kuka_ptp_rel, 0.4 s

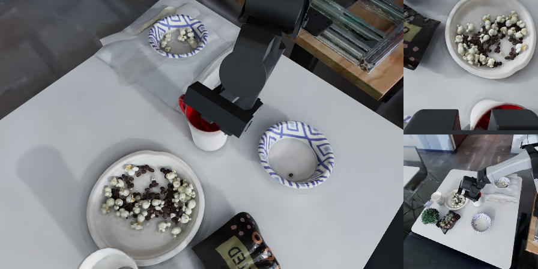R joints 23 117 95 -40 8 7, 434 163 96, 48 4 -88, 22 -97 7, 6. Camera 648 329 578, -31 -34 -88, -74 67 0

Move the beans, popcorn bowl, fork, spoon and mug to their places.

PTP_REL {A1 0.07, A2 0.16, A3 0.15, A4 -0.24, A5 0.23, A6 -0.09}
GRIP(33.9)
